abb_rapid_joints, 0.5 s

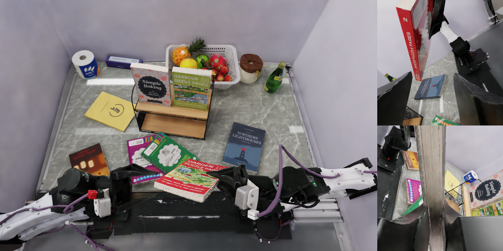R joints 101 24 39 -18 16 -42, 26 -74 328, 11 99 -3, 73 -6 68, 15. L joints -69 6 19 3 29 28, 15 89 305, -15 -96 25, -82 -2 -58, 61. Camera -185 2 969, 51 -2 -86, -1 -100 2
T_ROB_R: MoveAbsJ [100.6,24.0,39.4,-18.0,16.4,-41.8], vmax, fine, tool0;
T_ROB_R: g_MoveTo 15.1;
T_ROB_L: MoveAbsJ [-69.3,5.7,18.6,3.2,29.1,28.3], vmax, fine, tool0;
T_ROB_L: g_MoveTo 61.2;

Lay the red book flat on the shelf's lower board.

T_ROB_R: MoveAbsJ [103.1,25.2,36.7,-10.3,9.7,-40.1], vmax, fine, tool0;
T_ROB_R: g_MoveTo 0.0;
T_ROB_L: MoveAbsJ [-77.3,7.5,22.3,-0.2,23.8,35.8], vmax, fine, tool0;
T_ROB_L: g_MoveTo 61.4;
